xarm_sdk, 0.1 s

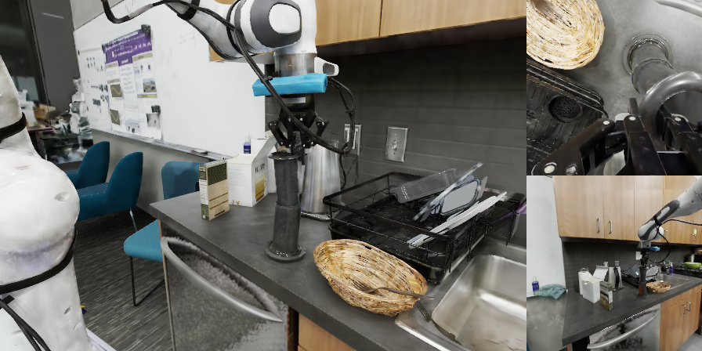R 467 -195 242, 4 -4 -100, -16 99 -4, 20. Camera -143 -478 388, 82 51 -27, 52 -85 -1
arm.set_servo_cartesian([466.8, -194.9, 242.2, -177.5, 2.1, -170.8])
arm.set_gripper_position(190)

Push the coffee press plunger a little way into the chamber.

arm.set_servo_cartesian([466.4, -190.2, 220.2, -180.2, -0.1, -170.4])
arm.set_gripper_position(3)
